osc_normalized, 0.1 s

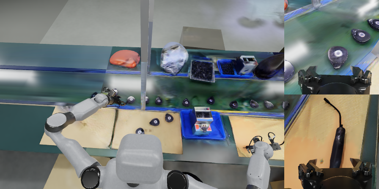R 298 -882 75, 34 -51 -80, -93 -30 -20, 87. L 647 162 57, 49 -44 -75, -67 -75 0, 87. Camera -82 -49 1243, 56 4 -83, 6 -100 0

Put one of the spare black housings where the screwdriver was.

[-0.001, 0.181, 0.013, -0.068, -0.016, 0.196, -1.00, -0.109, 0.122, 0.039, -0.016, -0.020, 0.027, -0.99]
